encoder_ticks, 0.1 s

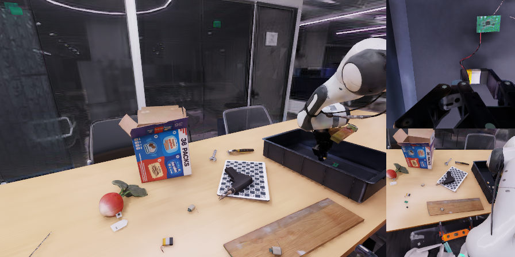R joints -23 53 -22 -85 9 143 -42, 536 -516 37, -5 -24 -97, 4 97 -24, 30. Camera 106 480 506, 83 -46 -32, -49 -87 -2
1784,2651,1797,1077,2153,3674,1576,30

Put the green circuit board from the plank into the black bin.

1780,2666,1801,1090,2158,3679,1570,1
